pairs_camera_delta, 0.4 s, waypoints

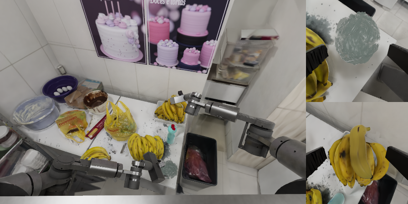R 183 -20 1097, -19 5 98, 96 -21 20, 96. L 62 438 954, 47 44 77, 36 70 -62, 96. Base. Camera 1087, 0 -66 -75

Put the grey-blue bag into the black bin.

R: grip=+1 | L: position x=-27 y=-141 z=-4 rotation rx=+2.4 ry=-6.0 rz=-3.2 grip=-1 | base forward=+0 left=+0 turn_left=+0.0
